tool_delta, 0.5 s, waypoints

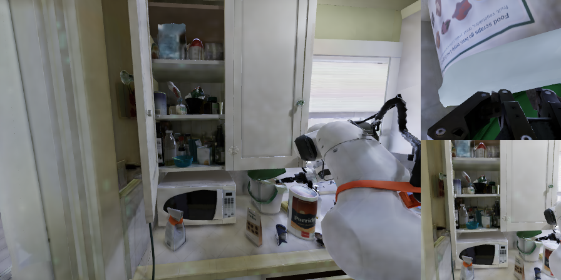R 470 394 890, -83 36 43, -54 -36 -76, 21. Camera 593, 0 11 99, 100 1 0

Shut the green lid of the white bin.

R452491480500497485501
